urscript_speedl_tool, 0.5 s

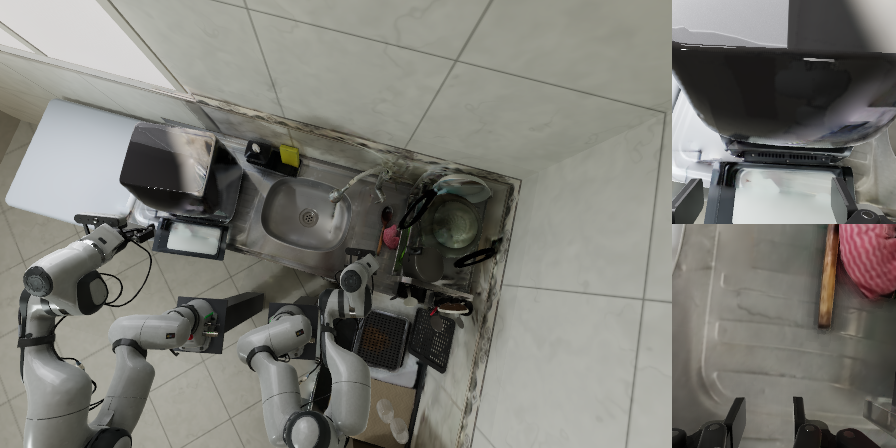R 118 1281 0, 20 97 14, 97 -18 -13, 37. L -652 961 141, 3 86 51, 100 2 -10, 89. Camera 1514, 0 99 15, 100 0 0

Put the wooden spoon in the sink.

speedl(in_tool([0.102, 0.028, 0.055, -0.04, -0.08, 0.08]), a=5) # right
rq_move(152) # right
speedl(in_tool([0.000, 0.000, 0.000, 0.00, 0.00, 0.00]), a=5) # left
rq_move(1) # left
